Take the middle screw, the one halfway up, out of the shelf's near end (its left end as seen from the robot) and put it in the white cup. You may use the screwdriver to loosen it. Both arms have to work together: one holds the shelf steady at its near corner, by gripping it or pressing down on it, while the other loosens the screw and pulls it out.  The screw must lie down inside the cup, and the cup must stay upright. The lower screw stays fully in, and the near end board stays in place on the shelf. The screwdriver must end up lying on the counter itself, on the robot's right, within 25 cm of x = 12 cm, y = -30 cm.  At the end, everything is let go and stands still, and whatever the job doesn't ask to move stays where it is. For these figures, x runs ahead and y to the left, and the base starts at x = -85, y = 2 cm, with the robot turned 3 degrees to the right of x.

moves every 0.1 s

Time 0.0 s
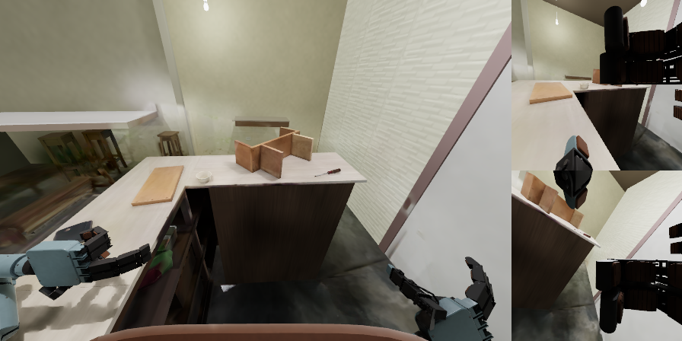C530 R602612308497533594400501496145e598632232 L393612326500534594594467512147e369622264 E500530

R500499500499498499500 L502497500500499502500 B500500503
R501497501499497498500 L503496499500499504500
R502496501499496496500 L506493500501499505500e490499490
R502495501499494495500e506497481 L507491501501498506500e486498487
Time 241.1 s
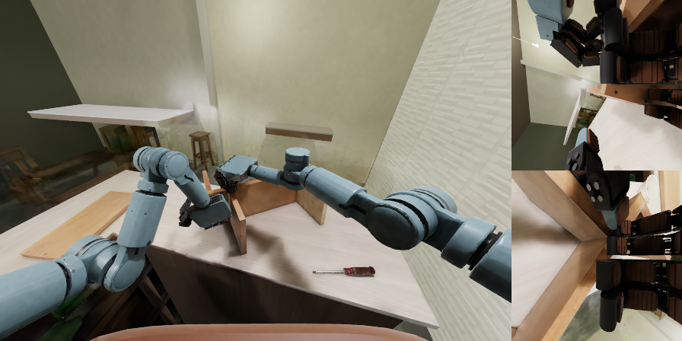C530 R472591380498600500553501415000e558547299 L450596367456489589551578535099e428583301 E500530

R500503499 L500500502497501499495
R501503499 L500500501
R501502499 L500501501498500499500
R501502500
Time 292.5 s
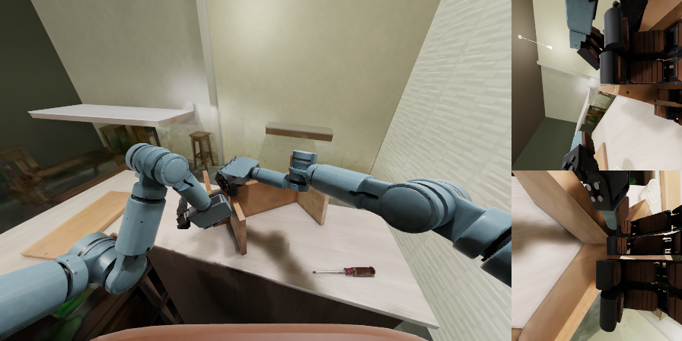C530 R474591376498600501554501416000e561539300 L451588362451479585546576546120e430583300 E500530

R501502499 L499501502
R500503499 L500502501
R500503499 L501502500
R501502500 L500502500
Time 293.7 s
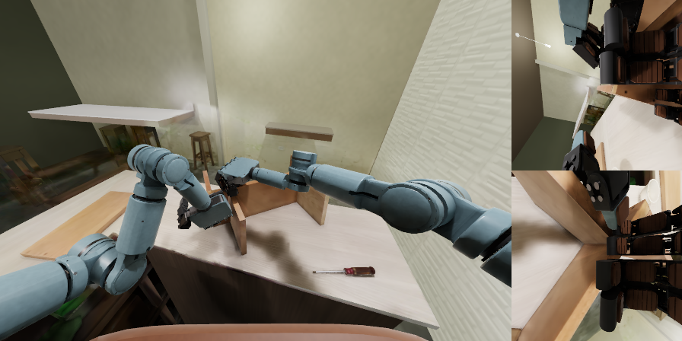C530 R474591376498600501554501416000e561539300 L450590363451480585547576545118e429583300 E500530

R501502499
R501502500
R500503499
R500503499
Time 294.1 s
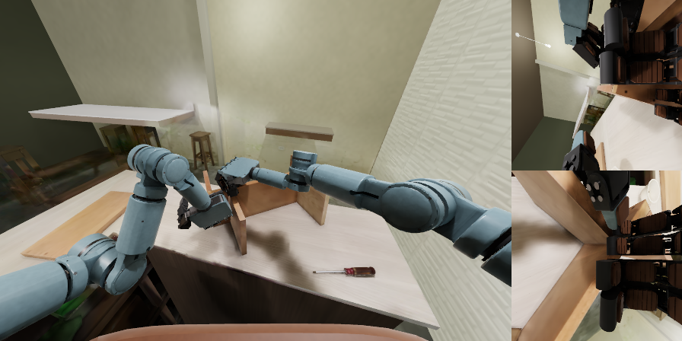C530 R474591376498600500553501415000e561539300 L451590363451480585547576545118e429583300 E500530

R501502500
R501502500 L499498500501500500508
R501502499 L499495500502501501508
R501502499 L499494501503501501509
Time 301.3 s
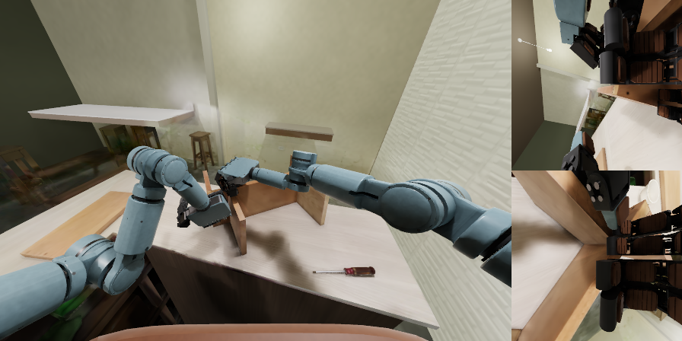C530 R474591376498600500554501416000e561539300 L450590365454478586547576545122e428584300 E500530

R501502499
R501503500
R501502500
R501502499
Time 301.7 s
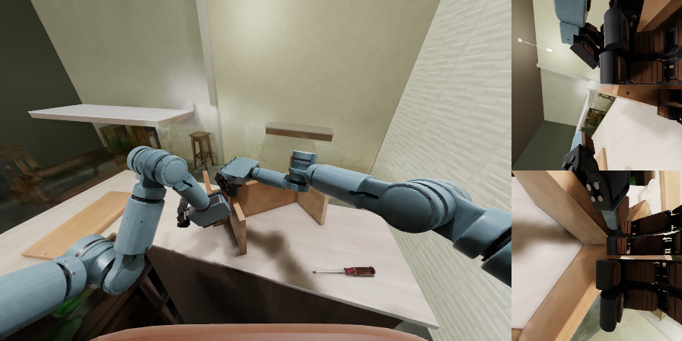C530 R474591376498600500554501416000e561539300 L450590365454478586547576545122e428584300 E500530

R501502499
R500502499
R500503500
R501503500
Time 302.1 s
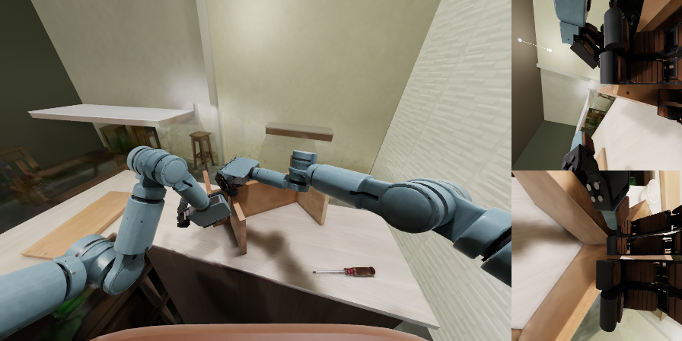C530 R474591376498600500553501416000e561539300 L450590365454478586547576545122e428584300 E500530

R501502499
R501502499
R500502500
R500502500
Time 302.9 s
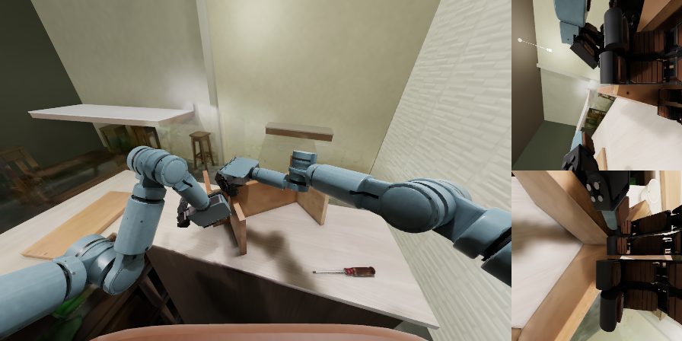C530 R474591376498600500554501416000e561539300 L450590365454478586547576545122e427584300 E500530

R500502499
R500502499
R501502500 L499501500501501500500
R501502500
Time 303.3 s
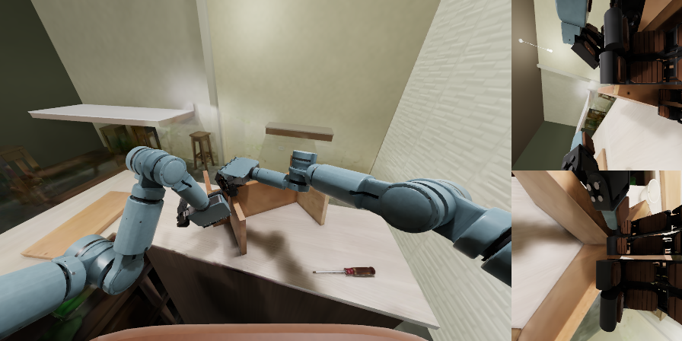C530 R474591376498600500554501416000e561539300 L450590365455478586548575545123e427585300 E500530

R500503499 L499500500
R501503499 L498500499
R501502500 L498501500
L499501502
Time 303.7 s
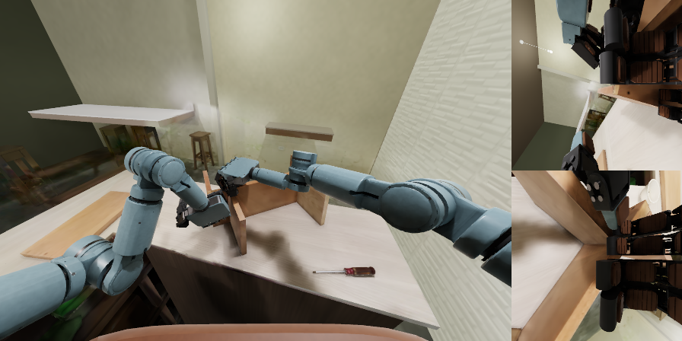C530 R474591376498600500554501416000e561539300 L450590365456477587548575545123e427585300 E500530

R500502499
R501502500
R501502500
R501502499
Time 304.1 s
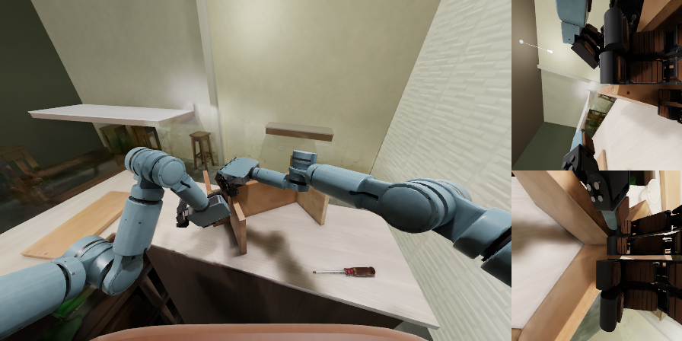C530 R474591376498600501554501416000e561539300 L450590365456477587548575545123e427585300 E500530

R501503499
R500503500
R500502499
R501502499
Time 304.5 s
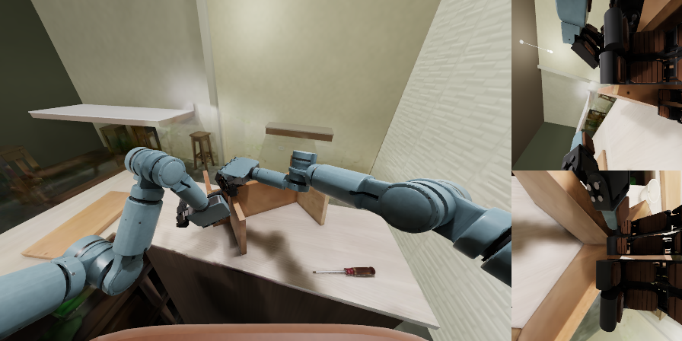C530 R474591376498600501554501416000e561539300 L450590365456477587548575545123e427585300 E500530

R501502500
R501502500
R501503499
R500503499
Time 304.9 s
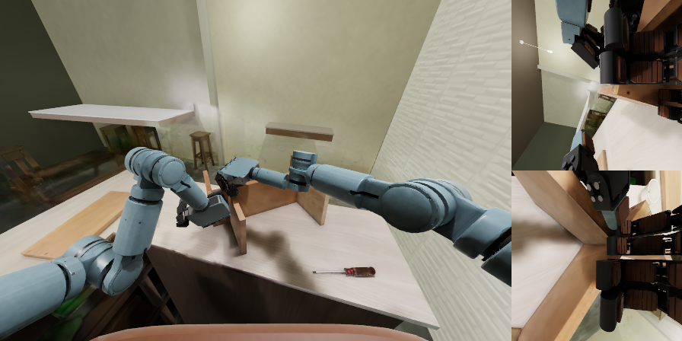C530 R474591376498600501553501416000e561539300 L450590365456477587548575545123e427585300 E500530

R500502499
R501502499
R501502500 L499500499
R500502500
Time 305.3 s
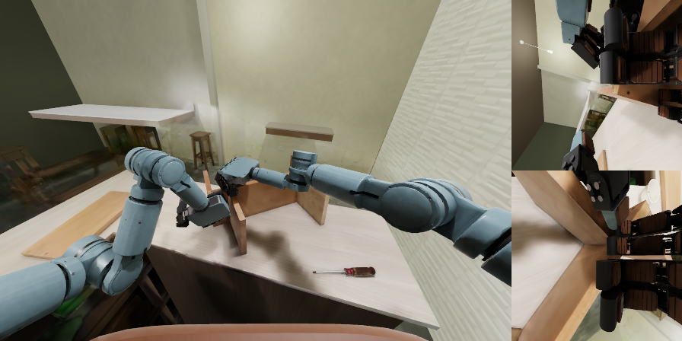C530 R474591376498600500553501416000e561539300 L450590365456477587548575545123e427585300 E500530

R500503499 L499501499
R501502499 L499501498
R501502500
R501503500
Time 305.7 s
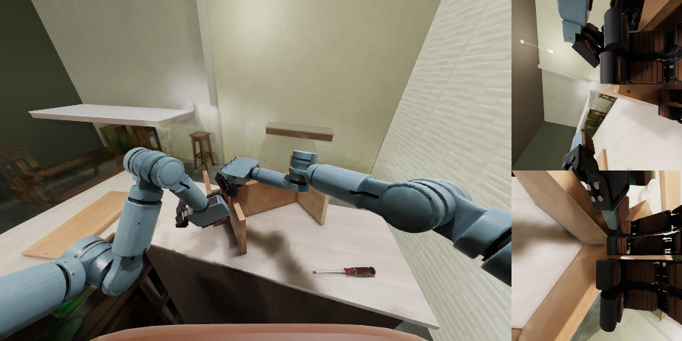C530 R474591376498600500553501416000e561539300 L449590365455477586548575545123e426585300 E500530

R500502499
R500502499
R501503500
R501502500
R501502499
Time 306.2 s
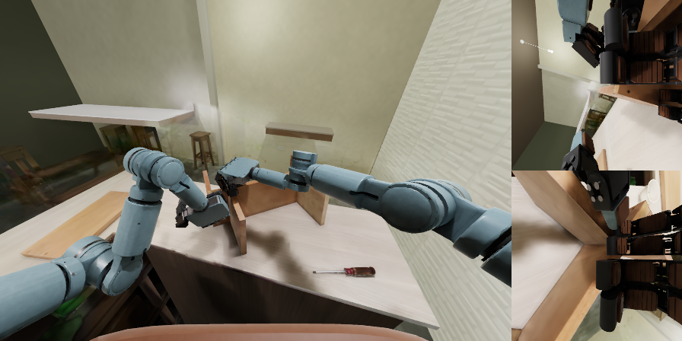C530 R474591376498600500554501416000e561539300 L449590365455477586548575545123e426585300 E500530

R501502499
R500502500
R500503499
R501503500
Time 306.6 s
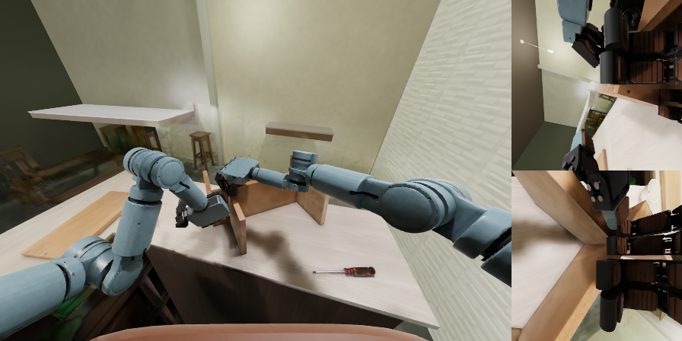C530 R474591376498600500554501416000e561539300 L449590365455477586548575545123e426585300 E500530

R501502500
R501502499
R501502499
R500502499
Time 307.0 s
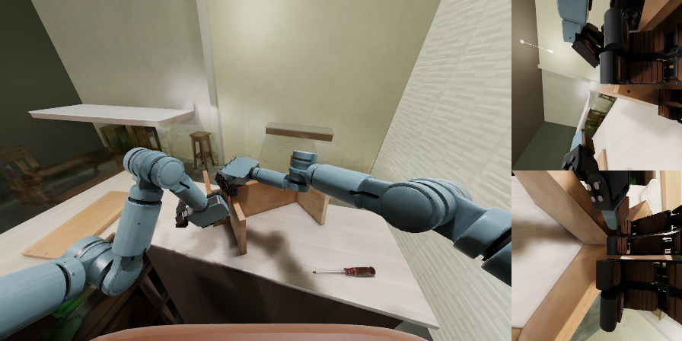C530 R474591376498600501554501416000e561539300 L449590365455477586548575545123e426585300 E500530

R500502500
R501503500
R501503500
R501502499
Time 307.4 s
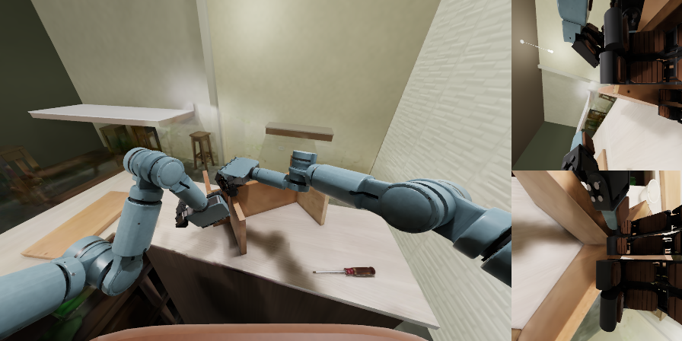C530 R474591376498600500554501416000e561539300 L449590365455477586548575545123e426585300 E500530

R500502499 L501500501
R500502499 L501499502
R501502500 L501499502
R501502500 L501500502
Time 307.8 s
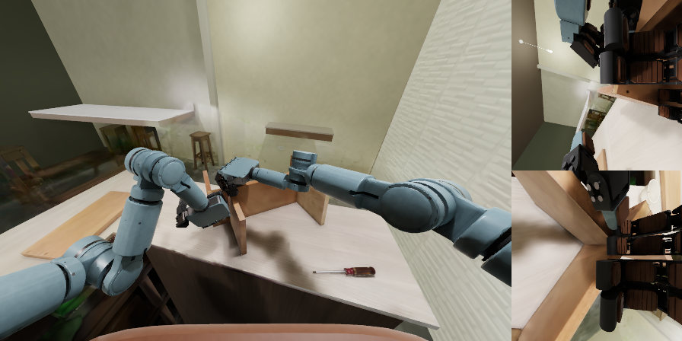C530 R474591376498600500554501416000e561539300 L449591365455478587548575544122e427585300 E500530

R501502500 L501501501
R500502499 L501502501499501500500
R500502499 L501502501
R501502500 L500502500499500500495
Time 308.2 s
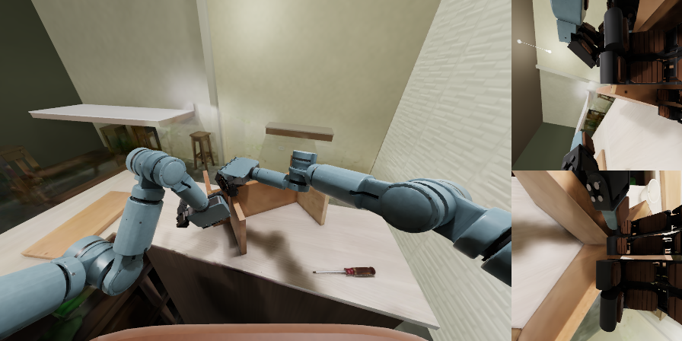C530 R474591376498600500553501416000e561539300 L450591366456478587548576543121e427585300 E500530

R501503500 L500502500499501499495
R500503499 L501502501
R500502499 L501502501
R501502500 L501502500
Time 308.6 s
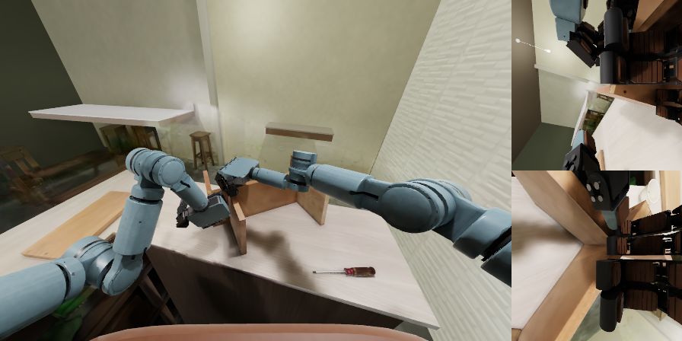C530 R474591376498600500554501416000e561539300 L450592366456479587549576543117e426585300 E500530

R501502500 L501502501499501500500
R501502499 L500502501
R501502499
R500503500 L501501501499500500495
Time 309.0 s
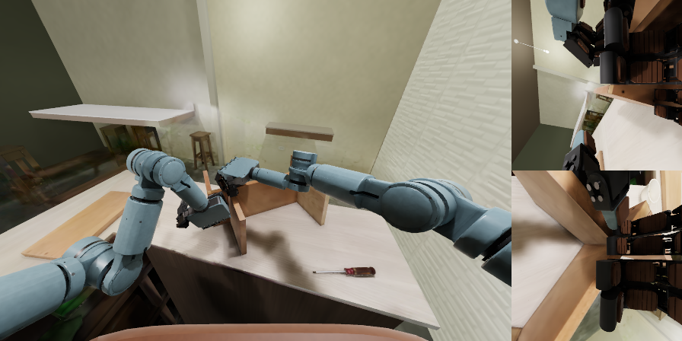C530 R474591376498600500553501416000e561539300 L450593366457480588550576541115e426585300 E500530

R500503499 L501502501499500500494
R501502499 L501503500
R501502500
R500502500
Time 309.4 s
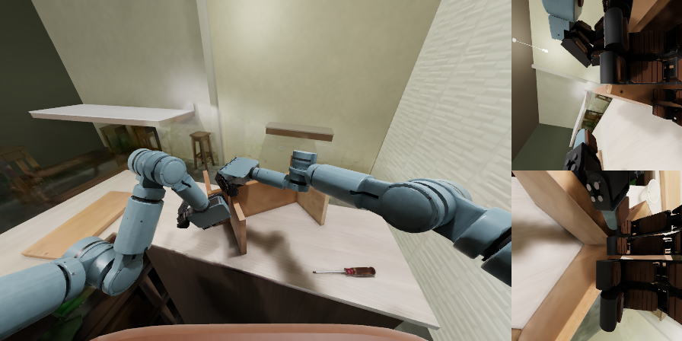C530 R474591376498600500553501416000e561539300 L450593366457481588550577541112e426585300 E500530

R500503499
R501503499
R501502500
R501502500
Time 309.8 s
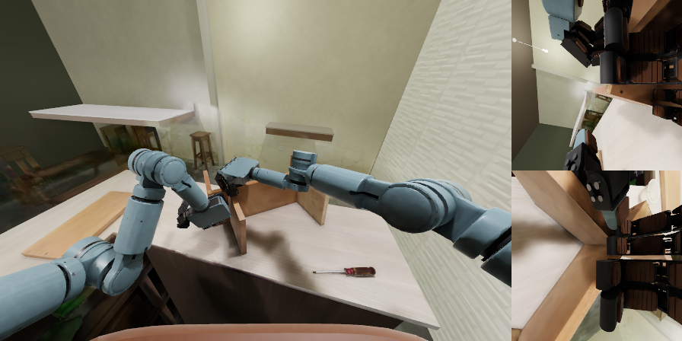C530 R474591376498600500553501416000e561539300 L450593366457481588550577541112e426585300 E500530

R501503499
R500502499
R500502499
R501503500
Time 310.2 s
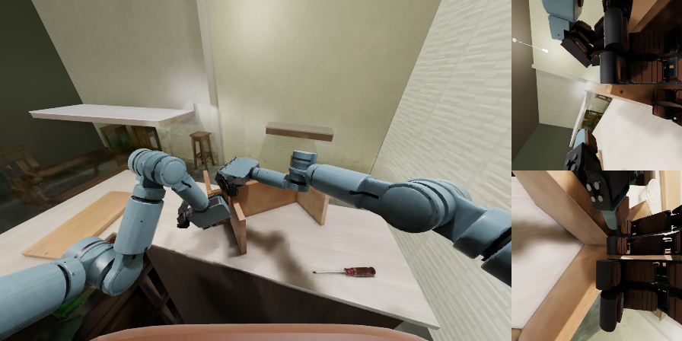C530 R474591376498600500553501415000e561539300 L450593366457481588550577541112e426585300 E500530

R501502500 L499499501
R501502499 L499498501
R501502499 L500500500499501500500
R500502500 L500502501
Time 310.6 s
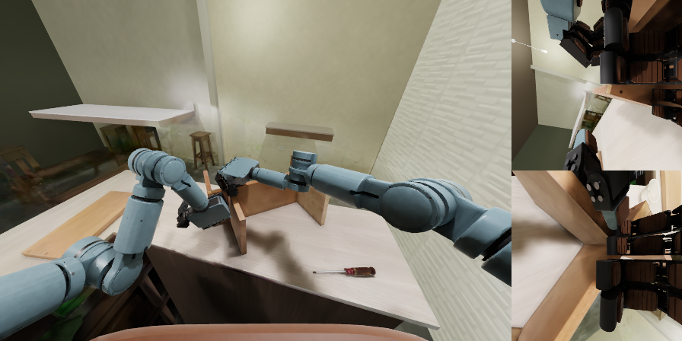C530 R474591376498600500553501416000e561539300 L450594366458482589550577540111e426585300 E500530

R500503499
R501502500 L500501500499500499496
R501502500 L500502500
R501503499
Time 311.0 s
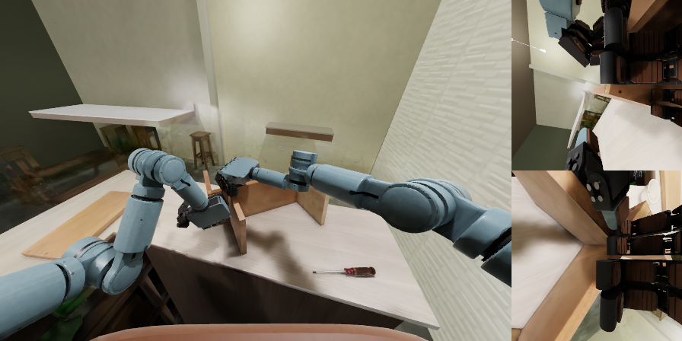C530 R474591376498600500553501416000e561539300 L450594366458483589551577539106e426585300 E500530

R501502499 L500502500
R500502500 L500502501499501500500
R500503500
R501502499 L500502500
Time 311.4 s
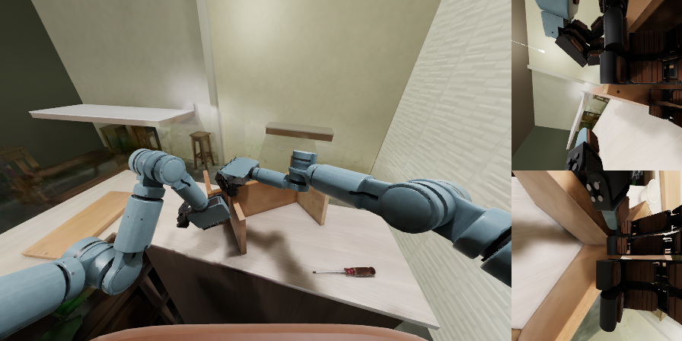C530 R474591376498600500554501416000e561539300 L450595366459484590551577538104e426585300 E500530

R501502499 L500503500499500500500
R501503500
R500502499 L500501501499500500496
R500502499 L500501502498501499495
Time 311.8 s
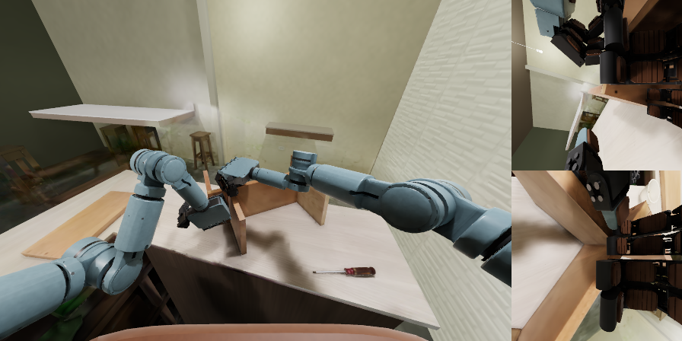C530 R474591376498600500553501416000e561539300 L450596367459485590552578536100e426585300 E500530

R501502500
R501502500
R501502499
R501502499
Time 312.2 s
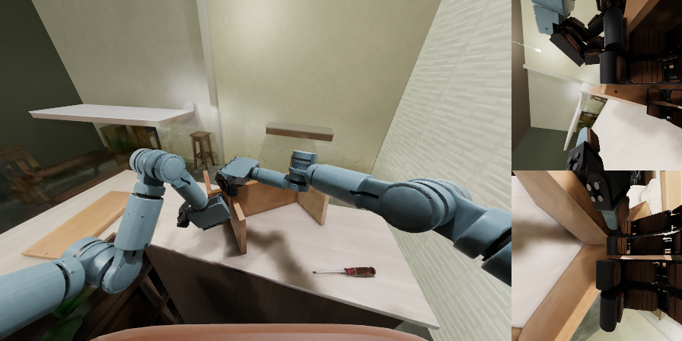C530 R474591376498600501554502416000e561539300 L450596367459486590552578535099e426585301 E500530

R500502500
R500503499
R501503500
R501502500
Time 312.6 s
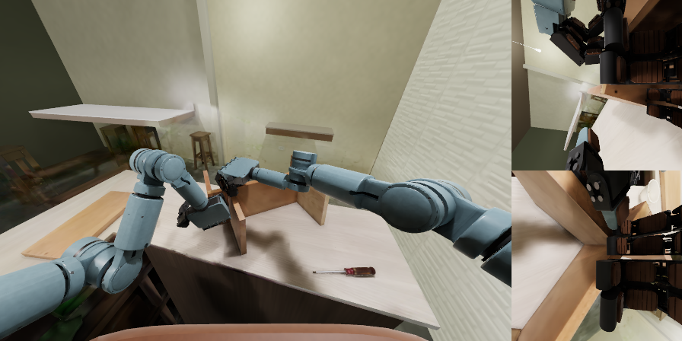C530 R474591376498600500553501416000e561539300 L450596367459486590552578535099e426585301 E500530

R501502499
R500502499 L499500501
R500502499
R501503500 L500501501497500500500
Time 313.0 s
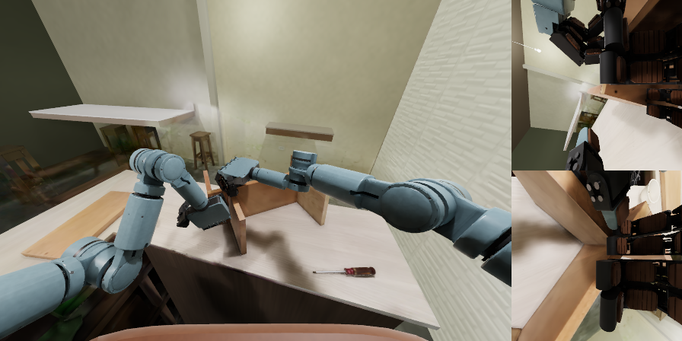C530 R474591376498600500553501416000e561539300 L450596367460487591552578534099e426584301 E500530

R501503500 L500502502496500499500
R500502499 L499501502
R500502499 L499501501498501500496
R501502500 L500502501497501499500
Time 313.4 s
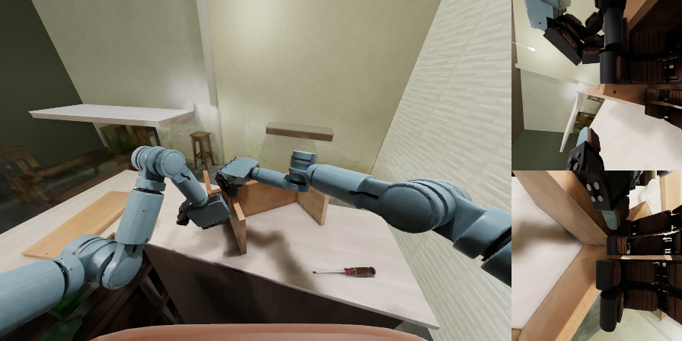C530 R474591376498600500553501416000e561539300 L450597368461492592554579530095e426582302 E500530

R501502500 L499501502
R501503499 L499501501498500500500
R500502499 L500502501497501500500
R501502499 L500501502498501499500
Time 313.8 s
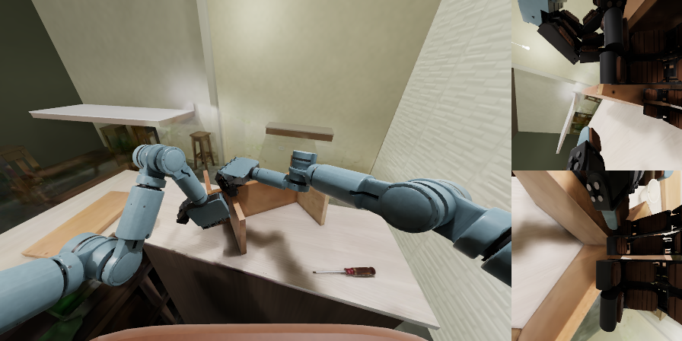C530 R474591376498600501553501416000e561539300 L450597368462495592555579527092e426581302 E500530

R501503500 L499501502498500499496
R501502500 L499502501497500499500
R501503499 L500501501
R500503499 L500501502497500500500
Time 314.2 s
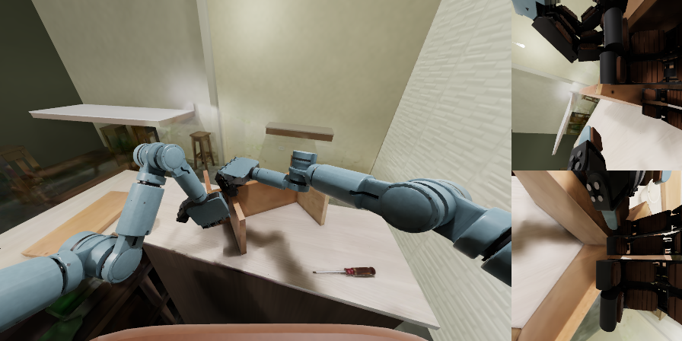C530 R474591376498600501553501416000e561539300 L450598369462499593556580523087e426580303 E500530

R500502499 L499502502496501499500
R501502500
R501502500
R501502499
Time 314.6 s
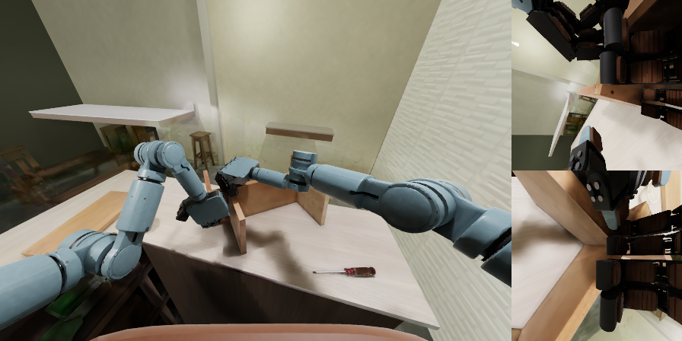C530 R474591376498600501554501416000e561539300 L450598369463502593557580521086e426578303 E500530

R500503499
R500502499
R501502499
R501503500
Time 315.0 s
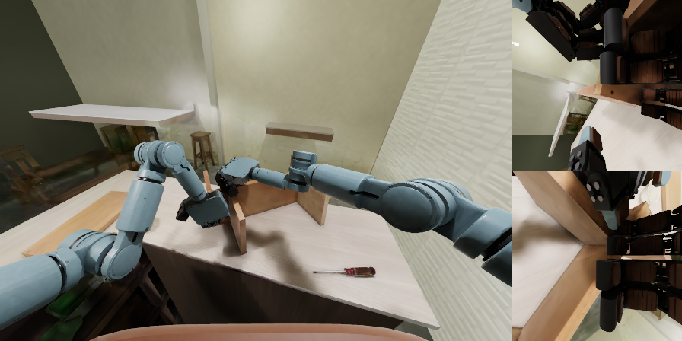C530 R474591376498600501553501416000e561539300 L450598369463502593557580521086e426578303 E500530

R500503500
R500502499
R501502499
R501502500
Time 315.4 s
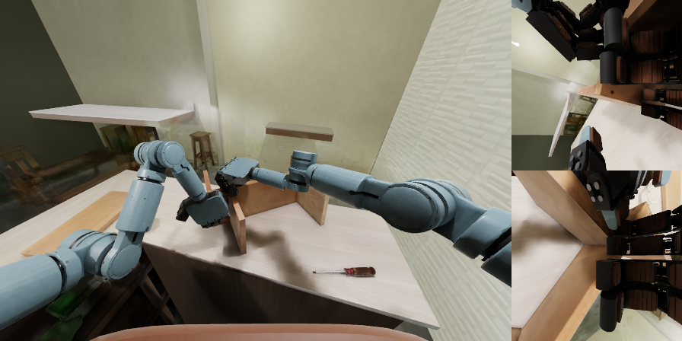C530 R474591376498600501554501416000e561539300 L450598369463502593557580521086e426578303 E500530

R501502500
R501502499
R501503499 L500500500500500500496
R500503499
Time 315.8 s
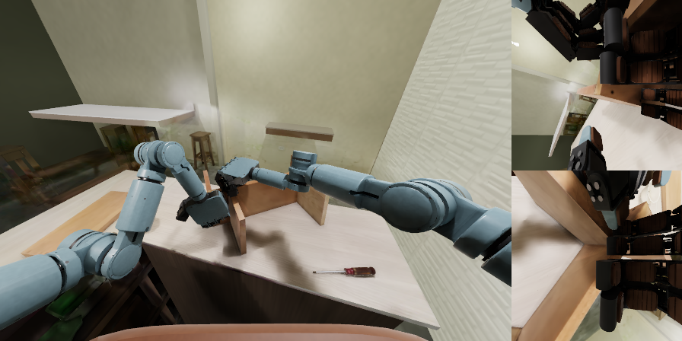C530 R474591376498600501554502416000e561539300 L450598369463502593557580521085e426578303 E500530

R500502499
R501502500
R501502500
R500502499
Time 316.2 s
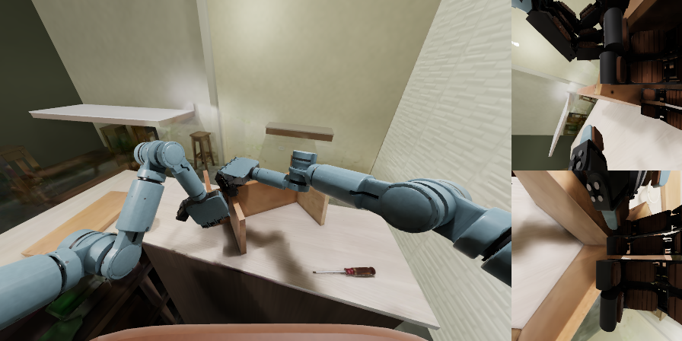C530 R474591376498600500554501416000e561539300 L450598369463502593557580521084e426578303 E500530

R500503499
R501503499
R501502500
R501502500
R501502499
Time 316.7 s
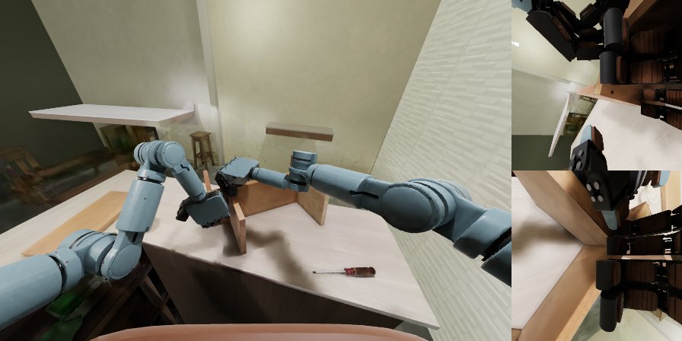C530 R474591376498600500554501416000e561539300 L450598369463502593557580521084e426578303 E500530

R500502500
R500503500
R501503499
R501502499
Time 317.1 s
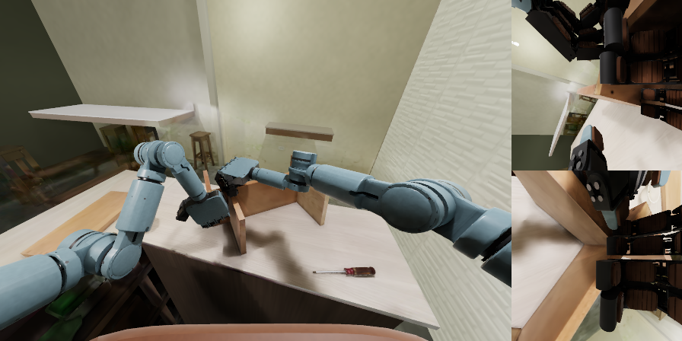C530 R474591376498600501554502416000e561539300 L450598369463502593557580521084e426578303 E500530

R500502499
R500502499
R501502500 L501500500
R501503500 L501500499
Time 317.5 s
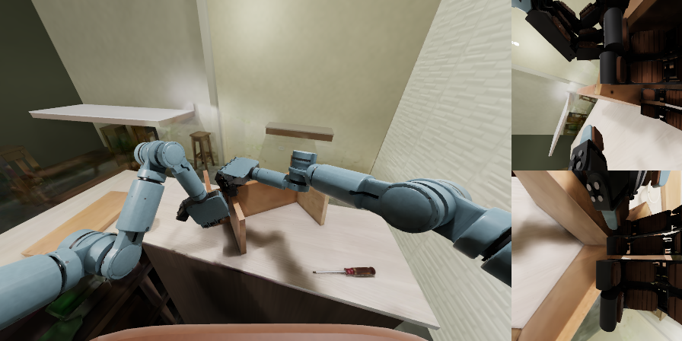C530 R474591376498600500554501416000e561539300 L450598369463502593557580521083e426578303 E500530

R501503500 L501501499
R501502499 L501501499
R501502499
R500502499
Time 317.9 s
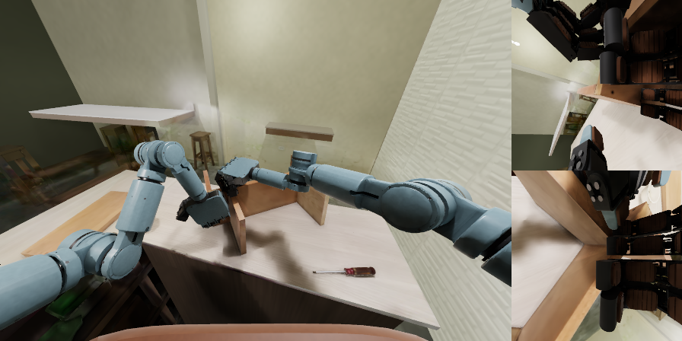C530 R474591376498600501554501416000e561539300 L450598369463502593557580521083e426578303 E500530

R500502499
R501503500
R501503500
R500502499
R500502499
R501502500
R501502500 L500500499
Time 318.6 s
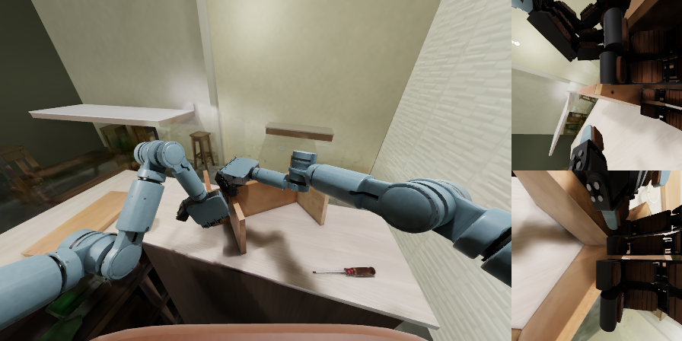C530 R474591376498600500554501416000e561539300 L450598369463502593557580521083e426578303 E500530

R501503499
R501503499
hold
R500502500
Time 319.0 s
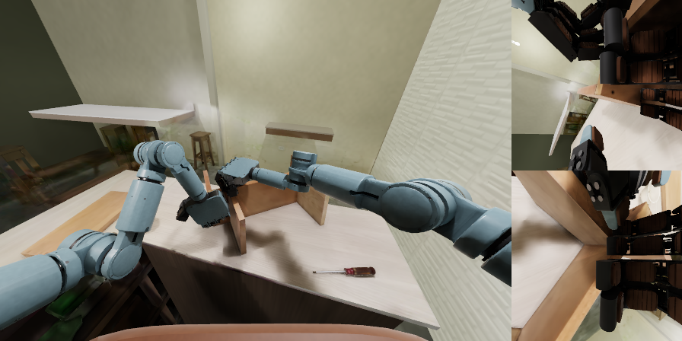C530 R474591376498600500554501416000e561539300 L450598369462502593557580521083e426578303 E500530

R500502499
R501502499
R501502500
R500503500
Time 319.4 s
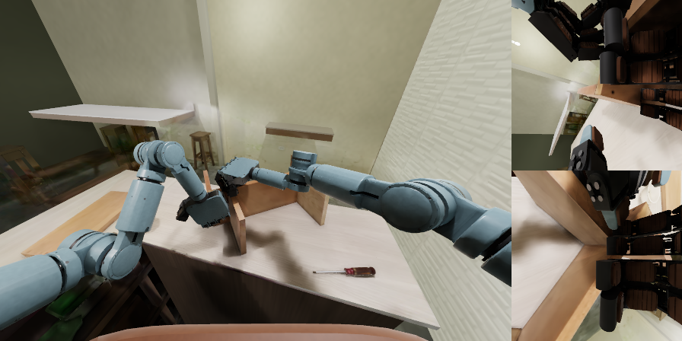C530 R474591376498600500554501416000e561539300 L450598369462502593557580522083e426578303 E500530

R500502499
R501502499
R501503500
R501503500
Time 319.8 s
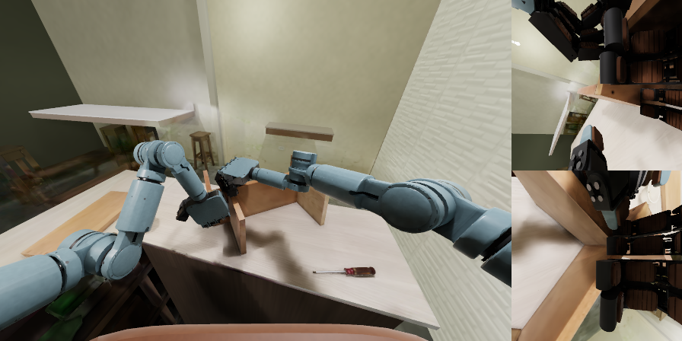C530 R474591376498600500554501416000e561539300 L450598369462502593557580522082e426578303 E500530

R501502499
hold
R500502499
R500502500
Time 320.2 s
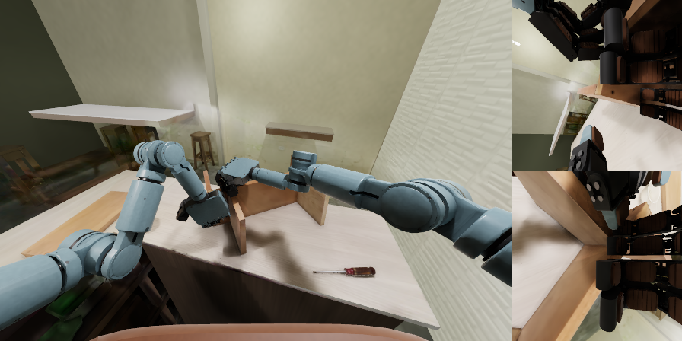C530 R474591376498600500554501416000e561539300 L450598369462502593557580522082e426578303 E500530

R501502500 L500500499
R501503500
R501503499
R500502499
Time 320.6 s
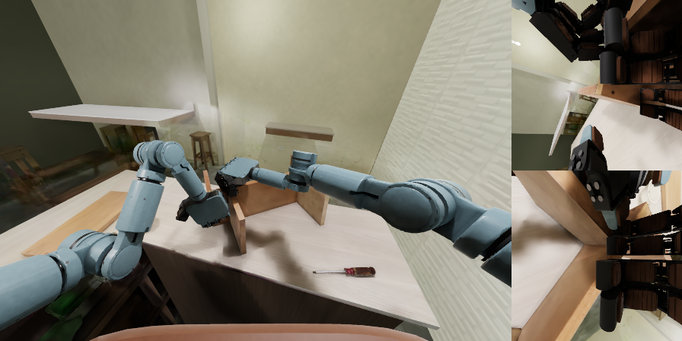C530 R474591376498600501554501416000e561539300 L450598369462501593557579522082e426578303 E500530

R500502499
R501502499
R501502500
R500503500
